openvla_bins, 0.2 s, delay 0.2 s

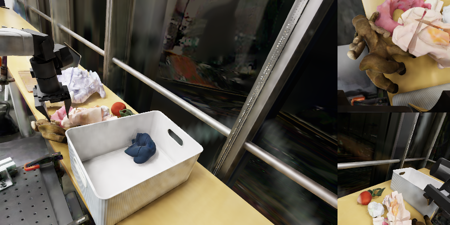R -385 16 624, -16 76 64, 85 -23 48, 52. Camera 560, 22 -84 -49

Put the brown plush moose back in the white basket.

129 132 129 131 106 112 178
